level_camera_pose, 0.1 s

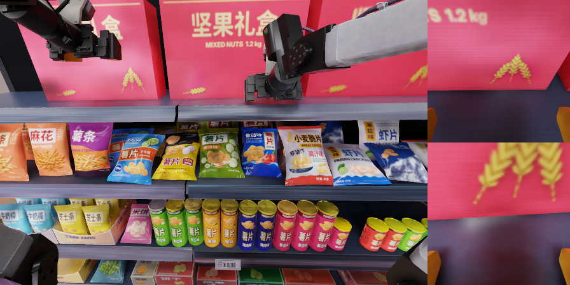R 163 89 557, 8 39 92, 100 -3 -8, 93. L -303 -21 523, 4 39 92, 100 -1 -4, 93. Camera 111, -1 40 92, 100 2 0
R541522389508539592600497492093 L424495381504539592600499496093

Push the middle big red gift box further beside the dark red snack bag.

R544516388489529595599500512093
